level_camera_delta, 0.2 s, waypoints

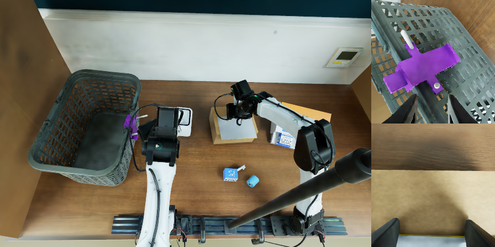R 260 829 585, -4 90 43, 99 0 10, 61. L -111 647 368, -46 68 57, 36 73 -58, 29. Camera 940, 3 84 54, 100 -4 0

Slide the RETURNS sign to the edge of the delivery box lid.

R500506487497501499499 L500500500500500500501
